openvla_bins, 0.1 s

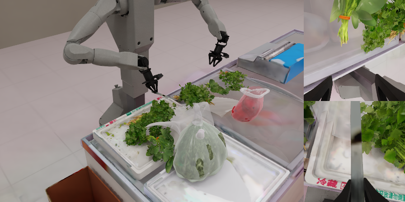R 24 -65 1788, 42 88 22, -59 45 -67, 18. L 466 -284 2058, -37 93 9, -70 -21 -68, 57. Base. Camera 1082, 0 -83 -56

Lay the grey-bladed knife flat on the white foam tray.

134 131 137 129 131 129 0 128 128 128 128 128 128 163 128 128 128
